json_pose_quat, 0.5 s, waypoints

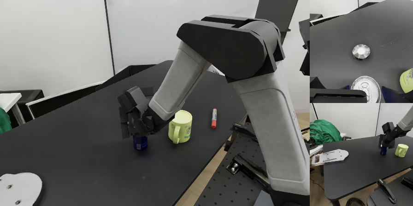R 463 -47 71, 66 -48 -58, -59 -81 1, 74. Camera 72 304 540, 56 -62 -55, -74 -67 0
{"arm": {"position": [0.463, -0.047, 0.071], "rotation": [0.146, 0.845, -0.273, 0.437], "gripper": 0.074}}

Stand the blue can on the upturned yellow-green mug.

{"arm": {"position": [0.465, -0.048, 0.070], "rotation": [0.144, 0.845, -0.269, 0.439]}}
